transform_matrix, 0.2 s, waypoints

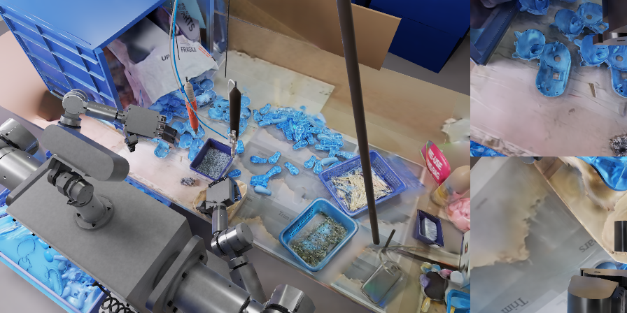R 372 -47 77, 10 -29 -95, -98 -17 -5, 59, tips -58 -58 142, -80 -135 144, -47 -137 136, -6 -90 64. L 378 293 234, -9 36 -93, 82 -50 -27, 122, tips -61 49 146, -90 185 128, -70 213 122, -11 105 32. Camera -97 -384 1211, 49 31 -82, 52 -85 -1
right matrix: 0.150 -0.983 0.103 0.372 -0.940 -0.174 -0.293 -0.047 0.306 -0.054 -0.951 0.077; gripper: 0.059; thumb: -0.058 -0.058 0.142; index: -0.080 -0.135 0.144; middle: -0.047 -0.137 0.136; ring: -0.006 -0.090 0.064
left matrix: 0.567 0.819 -0.090 0.378 0.785 -0.504 0.360 0.293 0.249 -0.275 -0.929 0.234; gripper: 0.122; thumb: -0.061 0.049 0.146; index: -0.090 0.185 0.128; middle: -0.070 0.213 0.122; ring: -0.011 0.105 0.032

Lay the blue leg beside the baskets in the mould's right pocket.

right matrix: 0.153 -0.983 0.097 0.372 -0.940 -0.175 -0.294 -0.047 0.306 -0.046 -0.951 0.069; thumb: -0.057 -0.060 0.140; index: -0.081 -0.136 0.145; middle: -0.048 -0.138 0.137
left matrix: 0.563 0.821 -0.090 0.379 0.788 -0.501 0.359 0.293 0.250 -0.273 -0.929 0.235; gripper: 0.124; thumb: -0.061 0.050 0.146; index: -0.091 0.186 0.128; middle: -0.071 0.214 0.122
